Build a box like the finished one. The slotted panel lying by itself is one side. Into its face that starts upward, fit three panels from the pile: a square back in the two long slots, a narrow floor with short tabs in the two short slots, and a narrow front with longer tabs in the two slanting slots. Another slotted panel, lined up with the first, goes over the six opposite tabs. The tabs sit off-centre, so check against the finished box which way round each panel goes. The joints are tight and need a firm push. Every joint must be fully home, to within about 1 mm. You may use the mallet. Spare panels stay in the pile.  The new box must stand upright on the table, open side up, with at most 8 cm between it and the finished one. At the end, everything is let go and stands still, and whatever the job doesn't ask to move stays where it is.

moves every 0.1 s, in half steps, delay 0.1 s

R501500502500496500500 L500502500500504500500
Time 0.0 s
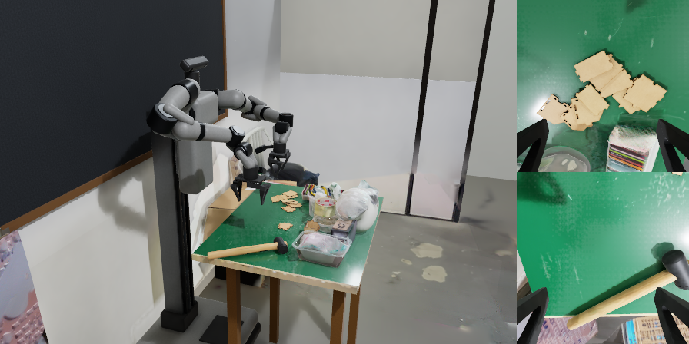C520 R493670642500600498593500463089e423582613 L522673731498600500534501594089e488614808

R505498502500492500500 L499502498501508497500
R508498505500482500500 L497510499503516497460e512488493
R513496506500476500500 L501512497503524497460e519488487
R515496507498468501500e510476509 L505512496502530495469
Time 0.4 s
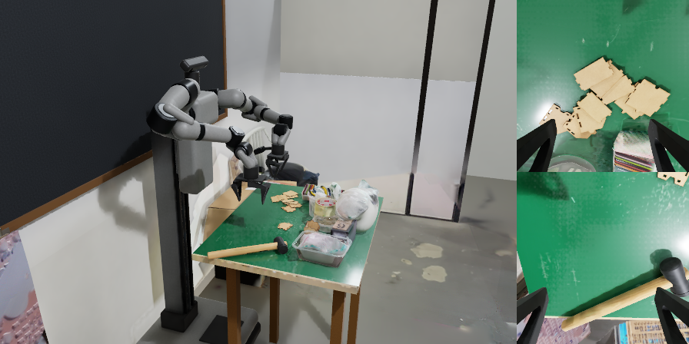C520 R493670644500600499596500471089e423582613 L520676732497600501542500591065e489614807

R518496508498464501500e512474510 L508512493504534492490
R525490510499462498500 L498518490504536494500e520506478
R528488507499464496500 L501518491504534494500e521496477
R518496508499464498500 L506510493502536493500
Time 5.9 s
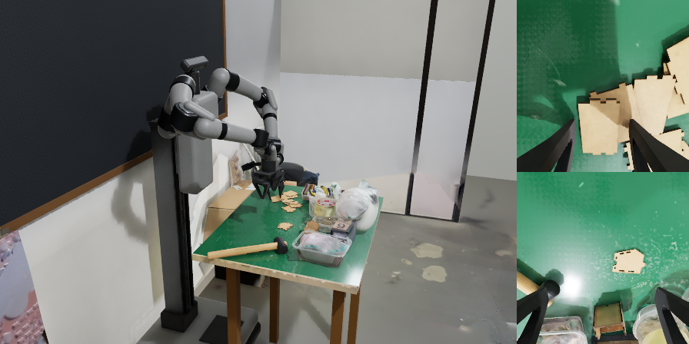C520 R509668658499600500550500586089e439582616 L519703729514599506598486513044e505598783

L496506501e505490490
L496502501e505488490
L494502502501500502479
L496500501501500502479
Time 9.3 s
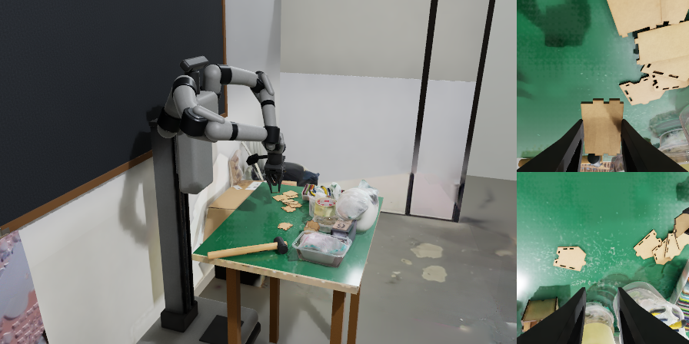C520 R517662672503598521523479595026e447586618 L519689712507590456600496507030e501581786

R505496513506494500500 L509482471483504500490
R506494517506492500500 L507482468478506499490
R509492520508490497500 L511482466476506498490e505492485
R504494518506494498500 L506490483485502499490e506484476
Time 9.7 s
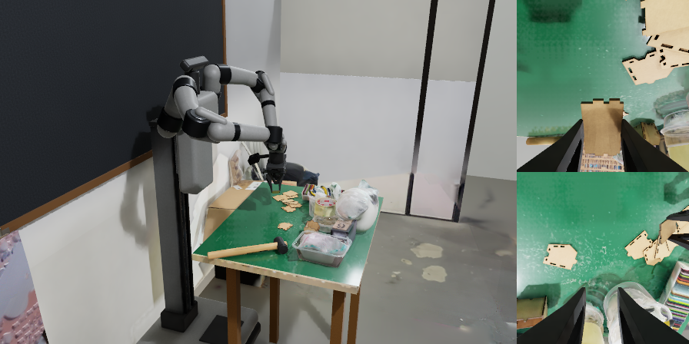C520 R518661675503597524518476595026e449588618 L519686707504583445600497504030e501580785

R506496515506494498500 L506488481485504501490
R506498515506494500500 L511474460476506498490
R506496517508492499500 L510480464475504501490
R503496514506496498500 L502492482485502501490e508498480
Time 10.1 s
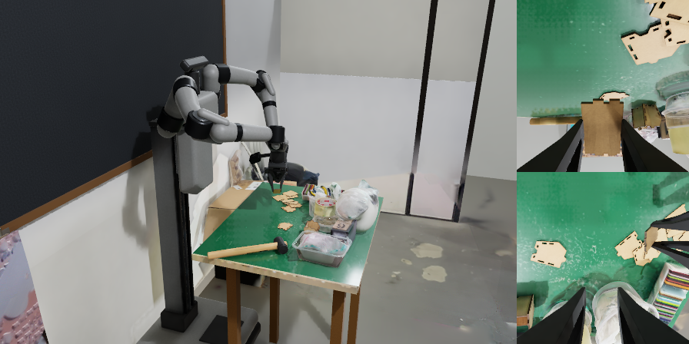C520 R519660677503596528513472595026e451589619 L520684702502575434600499502030e502579783

R503500509504498499500 L503492480485504501490e510496475
R503502508 L510482469480506499490
R504502511502498499500 L512476457474506499490
R503502508 L504490475483502500490
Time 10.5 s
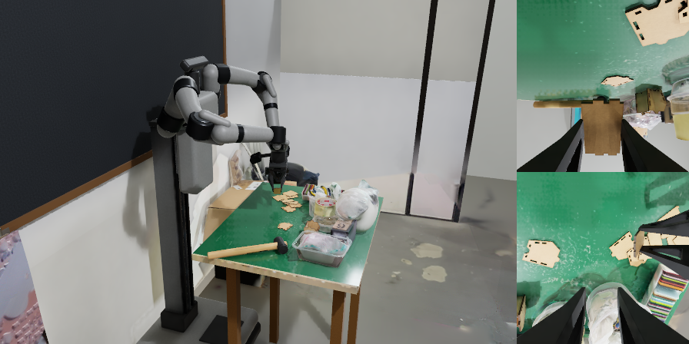C520 R520661679503595530511470595026e452590619 L520682698500566425600499499030e503581780

R500504506 L498494482485504501490e508508482
R500504504 L502488476481504501490e511506477
R500504504 L506486475483504500490
R500504504 L507484472483504500490
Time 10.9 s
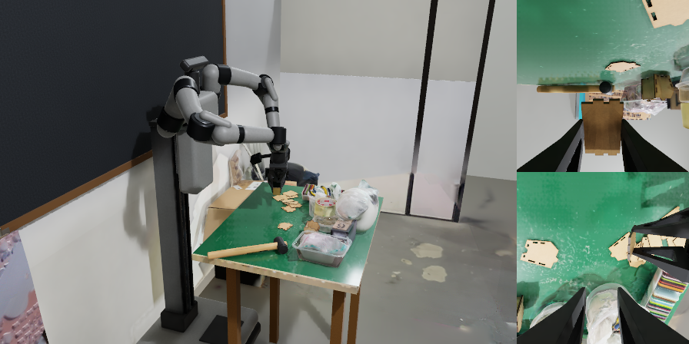C520 R520661679503596529510471595026e453591620 L520681695497558418600500496030e505583778

R500504504 L502490478487502500490
R500504506 L502494482488502502490
R500504506 L503490480487502500490e508508482
R501504504 L506488481487502500490e509506478
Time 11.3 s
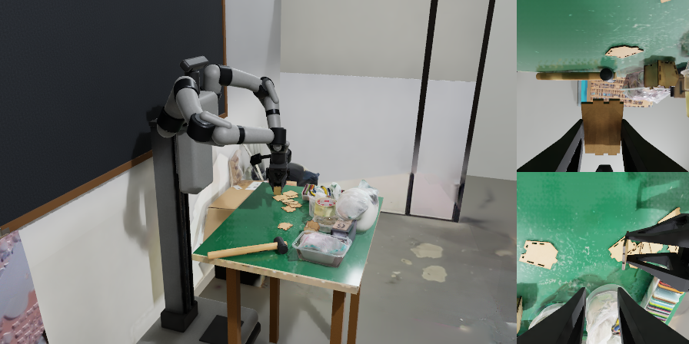C520 R520662680503596529510470595026e453591620 L520679692495550414600501495030e506586777

R501504504 L502490482489502500490
R501504504 L506488483489502500490
R501502504 L505492483491502499490
R501502504 L503492484491502499490
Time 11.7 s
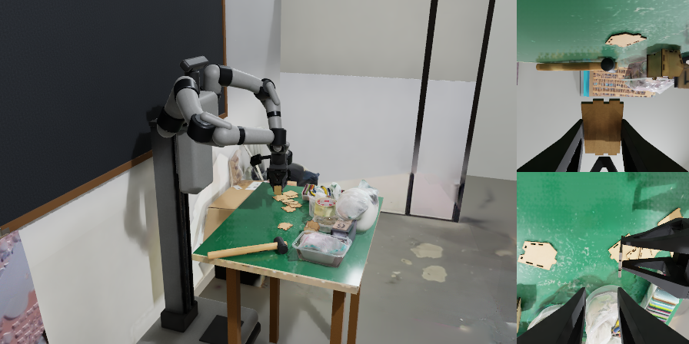C520 R520663680503596530510470595026e453592620 L520678690493544411600501493030e507587775

R501502504 L503490484491502499490
R501504504 L503490484489502500490
R501504502 L503492484489502500490e506508483
R501504502 L503492484492502501490e506506481
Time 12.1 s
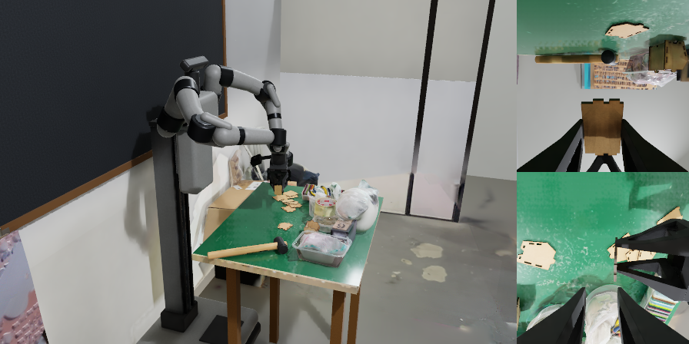C520 R520663680503595530510470595026e453592620 L520677688492539408600500492030e507589774

R501504502 L501494485492502501490
R501504502 L506488483489502500490
R501504502 L506488483489502500490
L500494487492502501490
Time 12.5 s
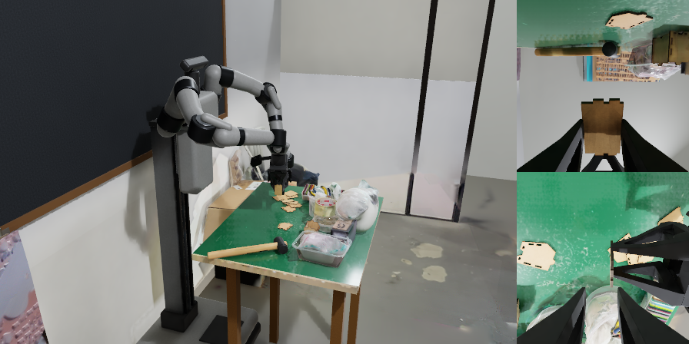C520 R520664680503595530510470595026e453593620 L520676686491534406599500490030e508591772

L503494490
L505494492
L505494492
L505494492
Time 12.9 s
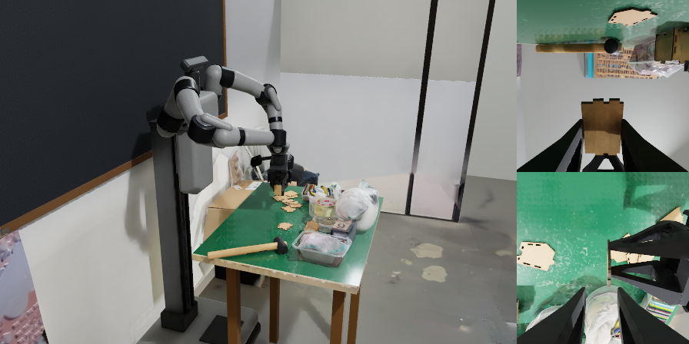C520 R520664681503595530510470595026e453593620 L520676685490532406599500490030e508593772

L502496495
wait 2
R501504504
R500508506
R500516511502500499500
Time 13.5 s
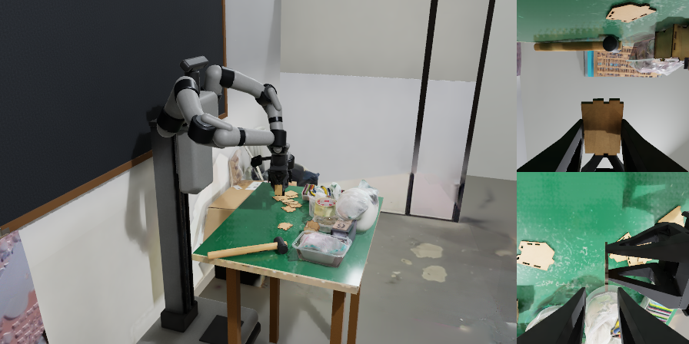C520 R521664681503595530510470595026e453593620 L521675685490531406599500489030e509593772

R500520513
R499516513
R499512509
R500512504
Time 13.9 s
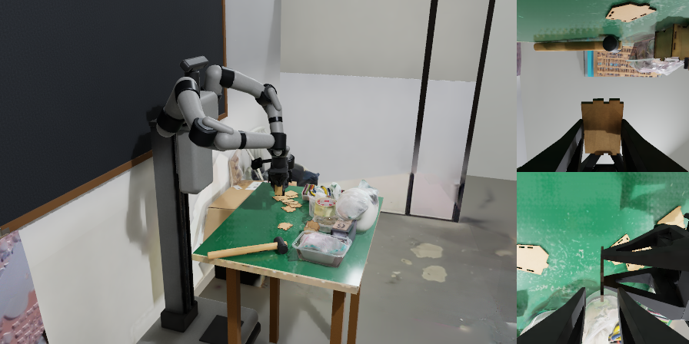C520 R521667683504595531510469595026e454596620 L521675685490531406599500490030e509593772

R498514505
R498510505
R498508505
R500510504
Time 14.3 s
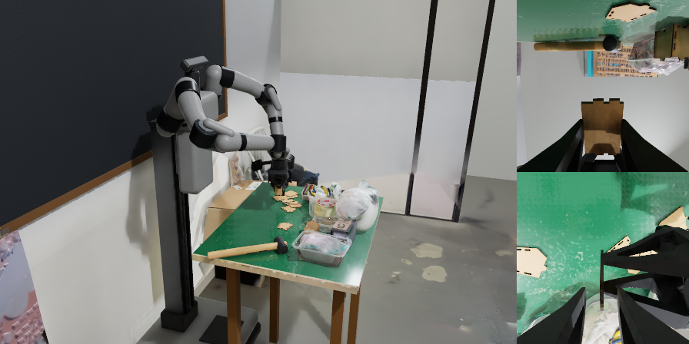C520 R521669684504595531510469595026e455597621 L521675685490531406599500490030e509593772

R500510504
R497506503
hold
R498500501501500502474
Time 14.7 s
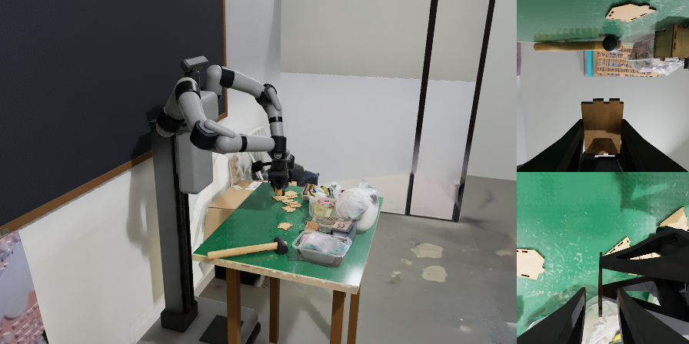C520 R521671684504595531510469594026e455598621 L521675685490531406599500490030e509593772

R498500501501500502474
R497502499500498500487
R498500501
hold
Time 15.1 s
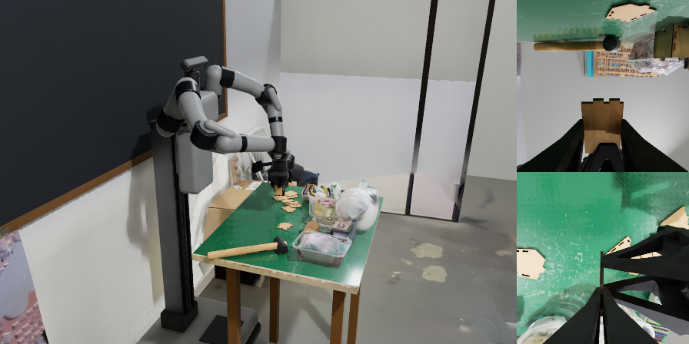C520 R521671684504595531511469594002e455598621 L521675685490531406599500489030e509593772

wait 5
L501500502502500499517
L500500500502500499517
L501502502500498500513
hold
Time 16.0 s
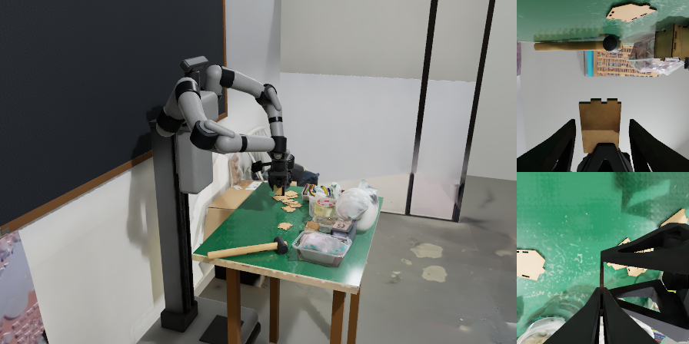C520 R521671684503595531510469595002e455598621 L520675685490531406599500489044e509593772

hold
hold
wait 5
R500502496 L500498506
R501502491 L500496513
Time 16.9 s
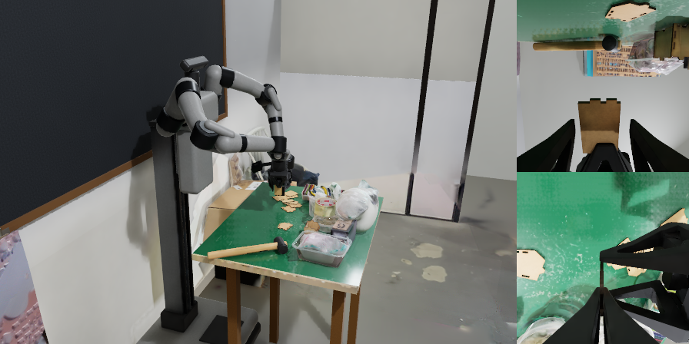C520 R521671684503595531510469594002e455598621 L521675684490531405599500490045e508592772

R500504487501506502499 L502496523503500501500
R499506485499510503499 L503496531
R500508483497512503499 L504494535506500500500
R498506488498508501499 L503496525
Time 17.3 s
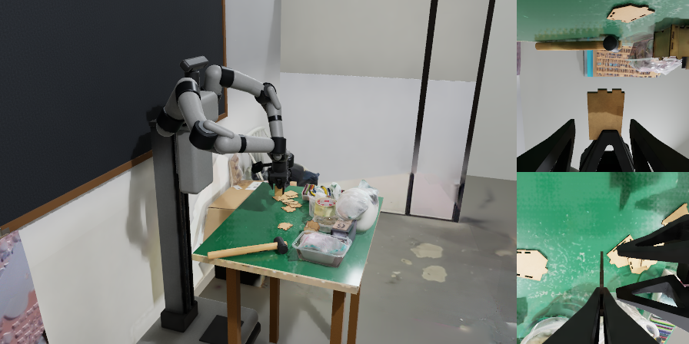C520 R522671683504595531514468594002e454598621 L520674688491532406600501490045e508591774

R496506489497512503499 L503502525509496501500
R495506487495518504499 L501508527516494503500
R497506486495520504499 L502508535518492502500
R497502491497514503499 L509502524513494500500
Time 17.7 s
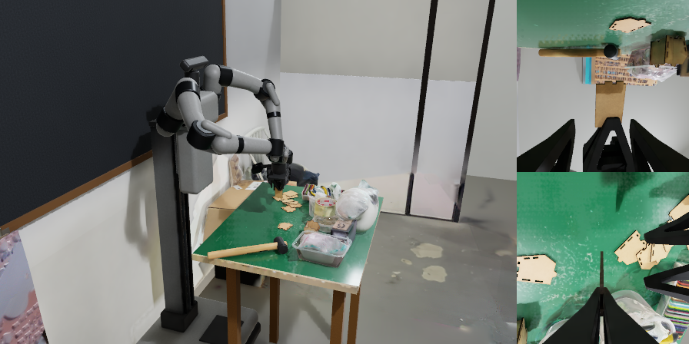C520 R522673681506595530524470592002e452598620 L520674693492538408600502492045e506587776

R498504488495516504499 L506508523515494501500
R496506489495522504499 L503514526522490502500
R497506486496524506499 L504514533527488503500
R496502489495514504499 L508506521515492501500
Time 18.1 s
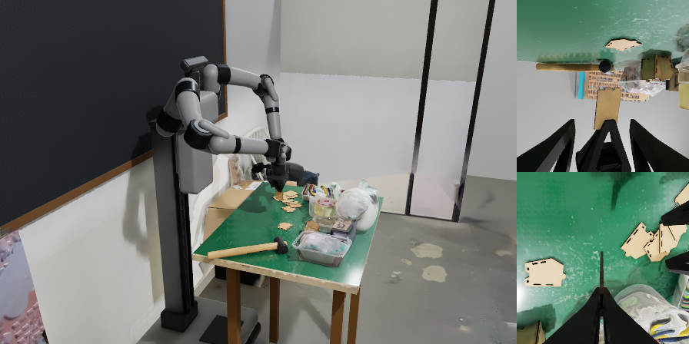C520 R522674679508596528538471588002e450597618 L520677697496549413600504498045e505582777

R496504489495514504499 L507506519515494499500e489488521
R497504491495520504499 L503514526522490501500e486486524
R497506486496524506499 L504514533525488504500
R495504491498514505499 L505508524516492503500
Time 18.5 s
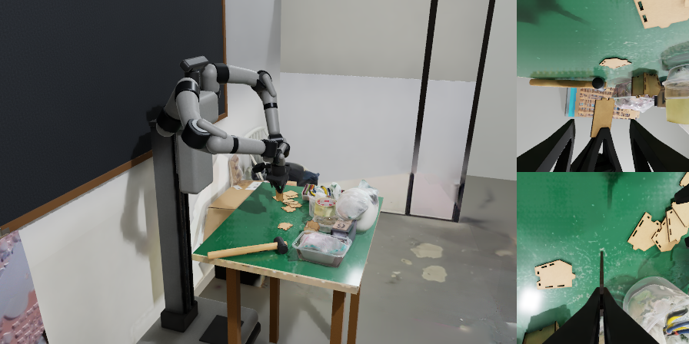C520 R522675678509596525550474583002e449596618 L520679701500560420600505504045e503578780

R495504491498514505499 L508506521515492501500
R497506491496520506499 L503514526522490501500
R493508488494524507499 L500516534525490504500e486488520
R493506492497514503499 L503506520515494501500e487498524
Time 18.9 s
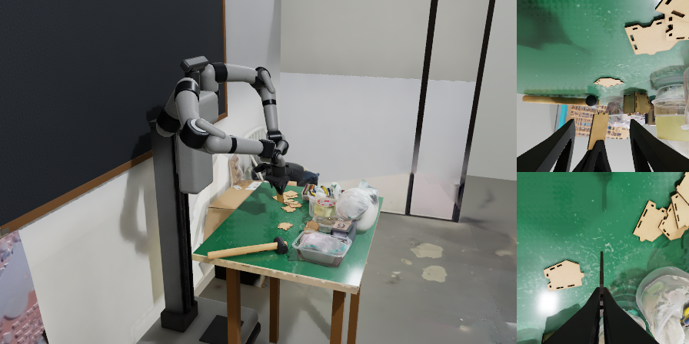C520 R522675676510597522561477576002e447596617 L521681706504571429599506511045e501575781

R493504494498514505499 L508504521515492501500
R495506491496520506499 L500516530522490502500
R495506491496524506499 L499516532525488504500
R492504495498514505499 L502506518515494501500
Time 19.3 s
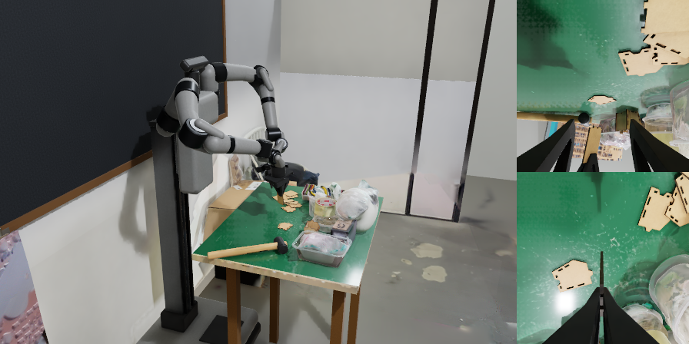C520 R522676675511598519571479567002e446596617 L521683711507579439598505518045e499573783

R493504492498514505499 L501508519516494503500e495502515
R494506489496520506499 L500514528522490502500e495504515
R492508490496524508499 L501514532522488502500
R492506495498514507499 L499512526516492503500
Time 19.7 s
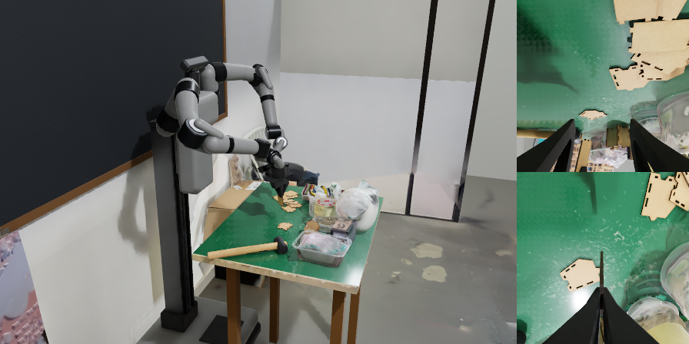C520 R522677673511598516580482557002e446596617 L521684714509586450597503523045e499572784

R492506496498512505499 L499510522516494503500
R493506494498520505499 L501510525522492502500
R493506492498524507499 L500512528525490504500e503504501
R492504496498512505499 L499506513513494501500e502508506
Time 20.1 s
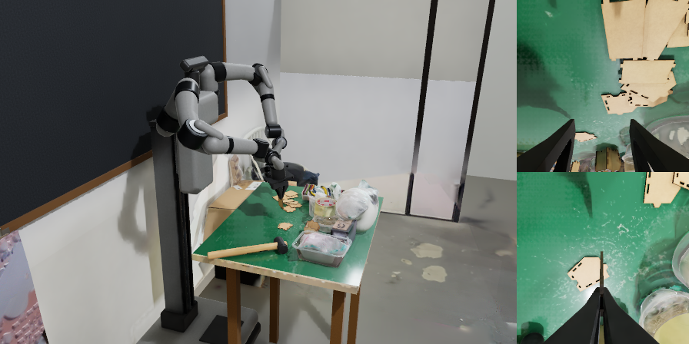C520 R522678671511599513587484546002e446597617 L521687720510593464595501530045e499572784

R492506496498514505499 L499508513513494501500
R493506494496520508499 L495516534523490504500
R495506493496524508499 L498516535525488506500
R494504500500514504499 L502508516513494501500
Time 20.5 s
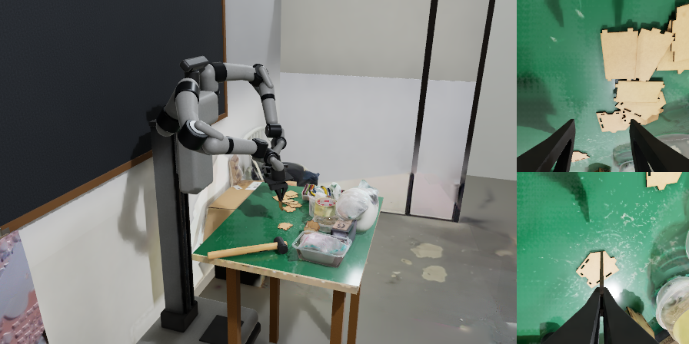C520 R522679668510599509593487533002e446597617 L520689724510597476594500535045e499572783

R492504501500514506499 L509506518515494499500
R492506496498520507499 L507510525522492501500
R494506496496524508499 L506512528524490502500
R492508496498526507499 L506516523522490502500
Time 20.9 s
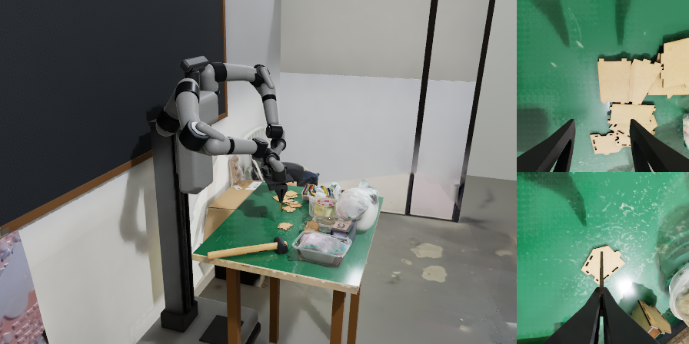C520 R522680667509599506598490520002e447598618 L520691729509599489592496540045e501573781

R492508496498528507499 L504520522520492503500
R495506498498520507499 L505514513513496501500
R496504501498520507499 L502516506506498500500
R497506497498524507499 L504520505
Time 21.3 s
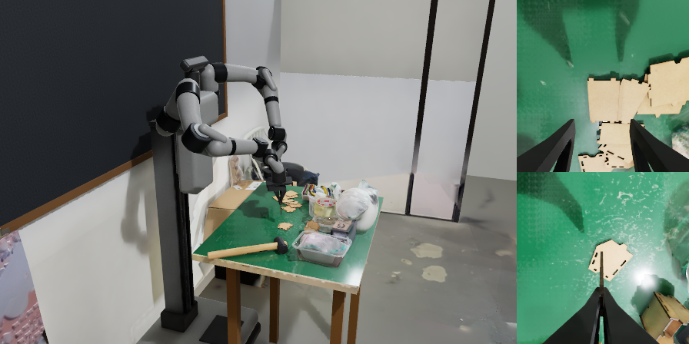C520 R522681665507600503600493503002e449600619 L521693732509600500590492543045e503575777

R494508496498522507499 L504522505
R493510494498524507499 L504520500
R497508491498526507499 L504518500
R498506494498522505499 L504516500
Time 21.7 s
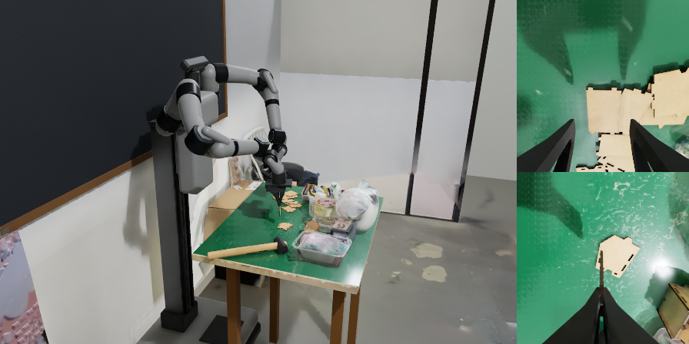C520 R521683664504600501599497486002e451603620 L521697733508600501589492544045e504577777

R499508496500516504499 L506510500
R498510501501512504499 L507504502e502510506
R499514496500510504499 L506502500e500508506
R499512498499508503499 L503502503
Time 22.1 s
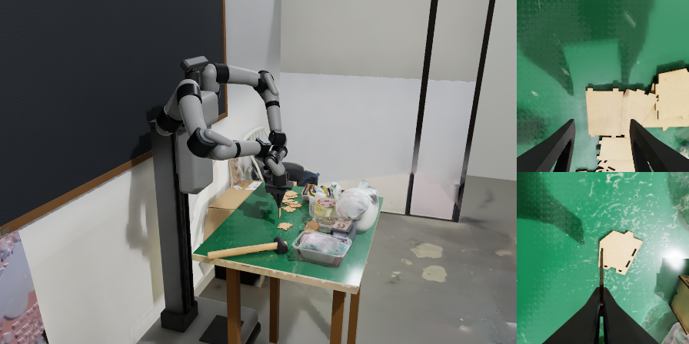C520 R521685663501600499597499475002e453605621 L522698732509600501590491544045e505579776

R499510498501508502499 L498502507
R499508498 L498500507
R501508497 L500500504
R502508499
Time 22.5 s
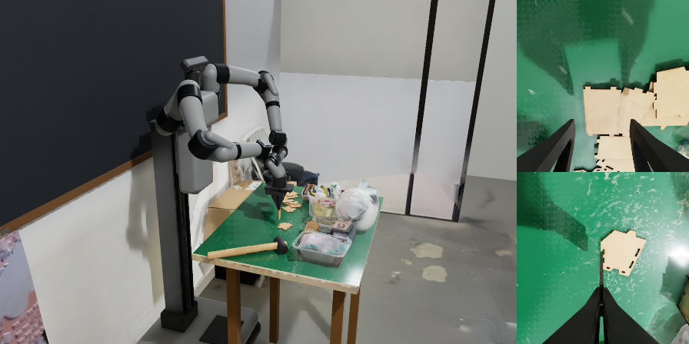C520 R520687663500600499596500471002e453607622 L522699732509600501589491544045e505579777

R502508499
R502510499500502500499
R502510499
R502510499
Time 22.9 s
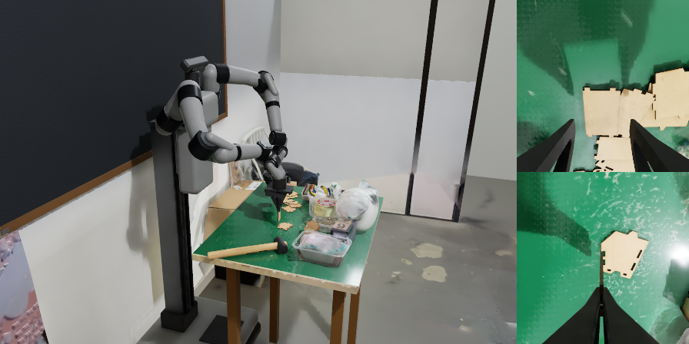C520 R520689663500600500595500470002e453608622 L522699732509600501589491544045e505579777

R501508497
R502508499
R502504499
hold
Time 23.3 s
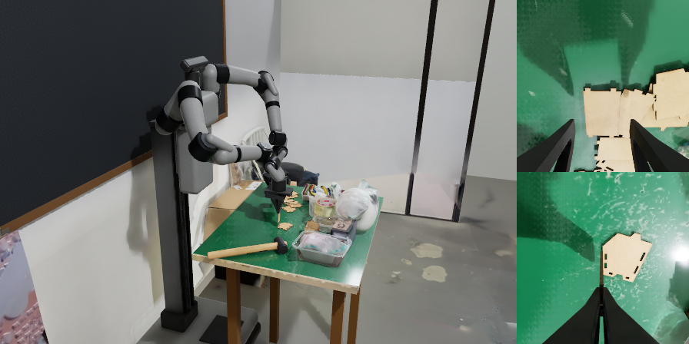C520 R520690663499600500595501470002e453609622 L522699732509600501589491544045e505579777

hold
hold
R504498499
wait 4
R502500499 L500506500502500499500
R502502499 L502510499
L500512500502500499500
R503502501 L504510499501500497500
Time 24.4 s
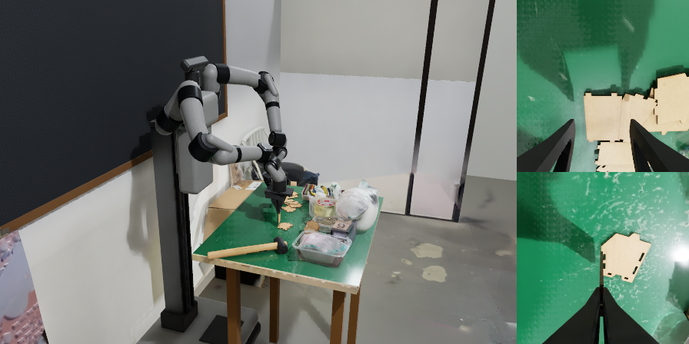C520 R520690663500600500595500470002e454609622 L521700733509600502589491544045e505580777

R501504502 L505510496
R501504502 L505510496501498497500
R500506500502500499499 L506512498
R500506500 L505510496501500497500
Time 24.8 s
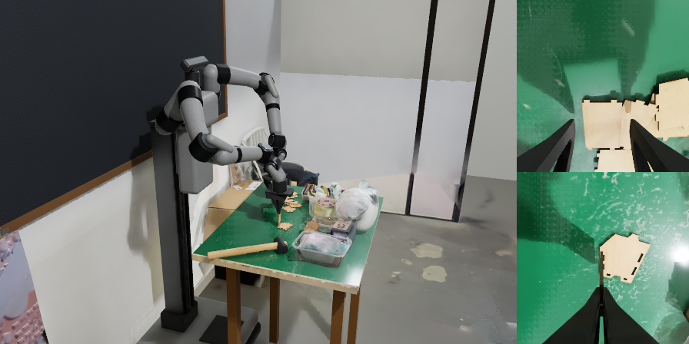C520 R521691663500600500595500470002e454609623 L521702733511599504589489543045e506581776

R497506499 L504508494
R498506501 L506508493
R500506500 L507510495
R500506500501500497499 L507510495
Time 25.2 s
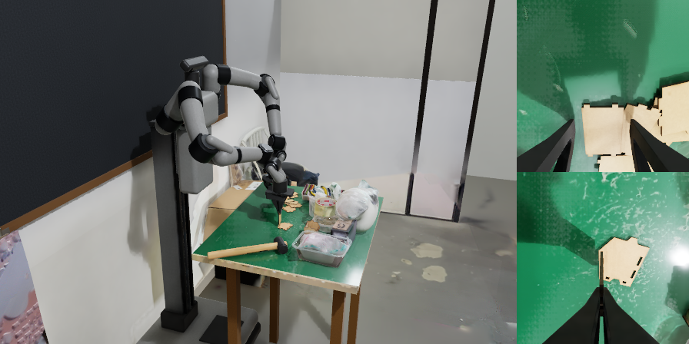C520 R521692663500600501595500470002e454610623 L521703734511599505589488543045e506582776

R500504500 L504510492
R498504501 L505506492
R497504499 L506506493
L506506493497498499479
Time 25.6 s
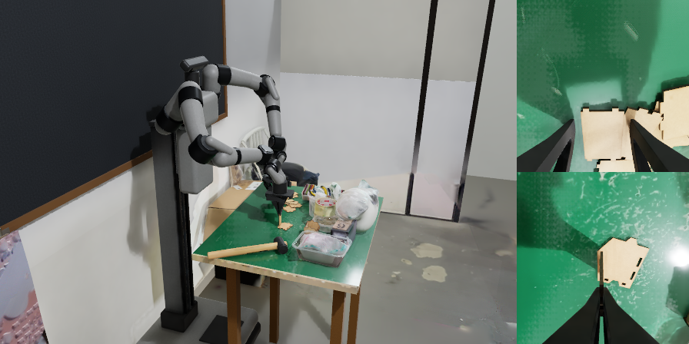C520 R521693663501600501595499470002e453611622 L521704734511599505589488543045e506583775

L505504492497500499479
L511504496499500496488
L515504499500500496493
L515504499500500494493
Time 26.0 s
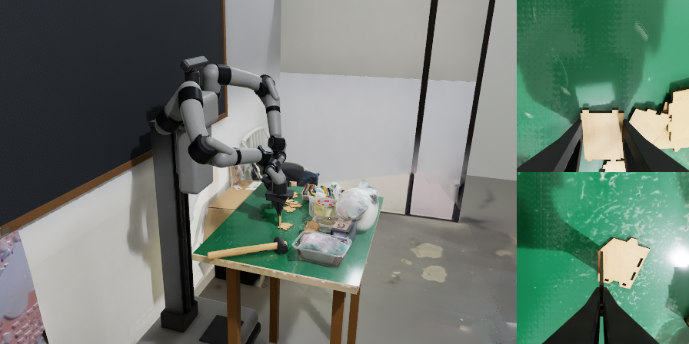C520 R521693663501600501595499470002e453611622 L520704733509599504589490544032e507583775

L515504499500500496493
L516502498
L515502499
L515504499
L516504498
L515504499
L515504499
L516504498
L515504499
L515504499
L515504499
L515504499
L515504499
L516504498
R500500500496502501499 L516504498
R499498498494502502499 L515504499
R497500497 L515504499
L515504499
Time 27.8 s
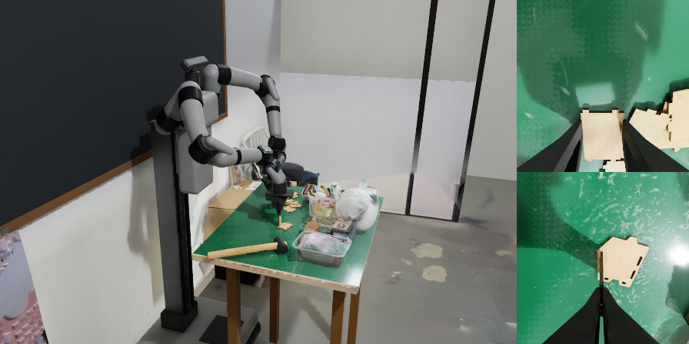C520 R521693663501600500595498469002e453611623 L520704733509599505590490543032e507583775

R499504496 L515504499
R497506497 L516504498
R497504497 L515504499
R497504499 L515504499
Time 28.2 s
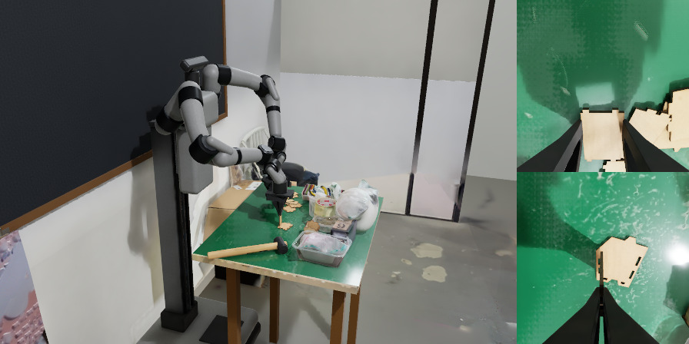C520 R521693663502600499595498469002e454611623 L520704733509599505590490543032e507583775

R497504499 L515504499
R497502497 L515504499
R497502497 L515504499
R497502497 L515504499
L515504499
L515504499
L516504498
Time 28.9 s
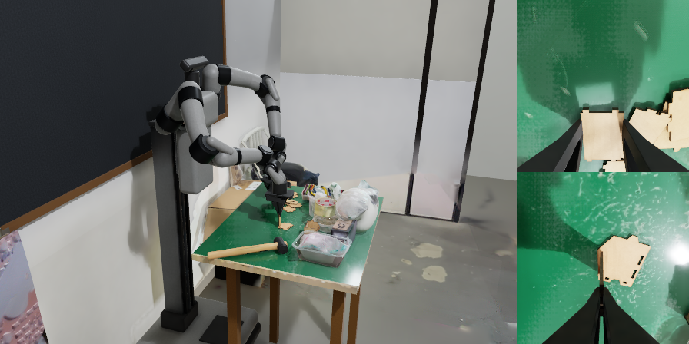C520 R521693662501600499595499469002e454611623 L520704733509599505590490543032e507583775

L515504499
L515504499
L515504499
L514504497
R500504500 L515504499
R499506503499498503499 L515504499
R499508503 L515504499
R499508503 L515504499
R498508501 L515504499
R497506499 L515504499
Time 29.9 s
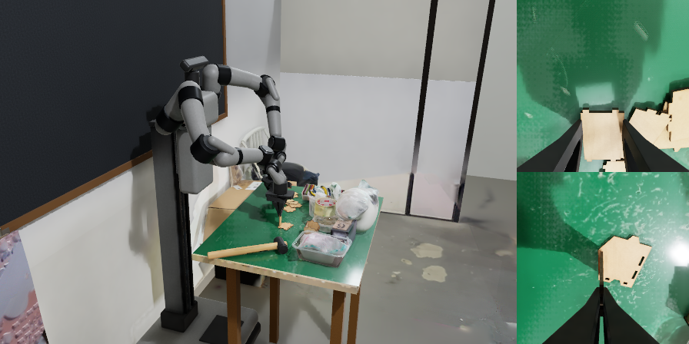C520 R521693663500600498595499469002e455611624 L520704733509599505590490543032e507583775

R497506499 L515504499
R497506499 L515504499
R497506499 L515504499
R498504501 L515504499
R499502503 L515504499
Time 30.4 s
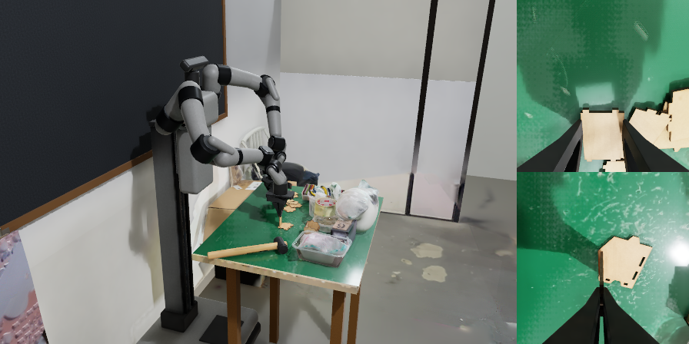C520 R521694662500600498595499470002e455611624 L520704733509599505590490543032e507583775

R499502503 L515504499
R498504501 L515504499
L516504498
L516504498
R496502501 L515504499
R496502501 L515504499
R497502503 L515504499
L515504499
R499498503 L515500499
R498494501 L516498498
R498496501500500500515 L515486499
R501494502499500498515 L514474497
R501494502499500498512 L511478496
R504492500 L506478493496496495490
R506490498 L503474490493494494490
